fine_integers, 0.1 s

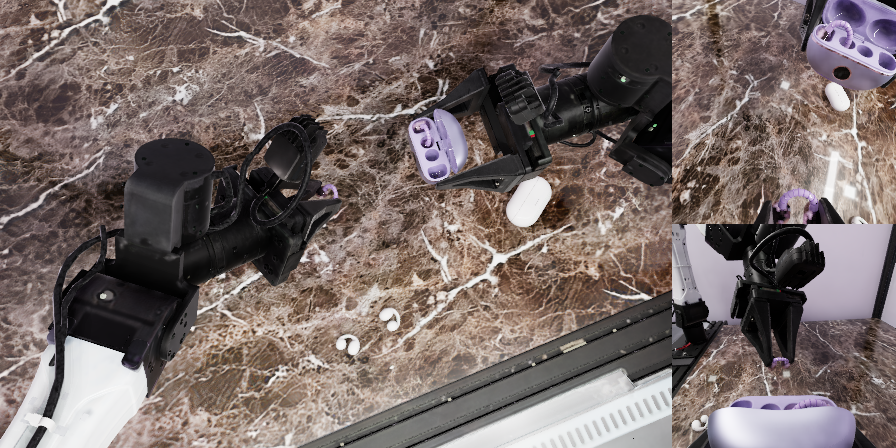R 271 -61 182, 8 100 -3, 100 -8 -1, 64. L 273 59 157, 14 -82 -56, -91 -33 25, 28. Camera 135 98 757, 18 -7 -98, -37 -93 0
27068,-6140,18193,-12991,-11816,-12412,6434,27300,5917,15705,19504,-11897,7936,2760

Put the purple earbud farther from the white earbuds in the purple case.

27081,-6139,18215,-12989,-11837,-12402,2336,26366,2918,21072,16260,-13189,10284,2370
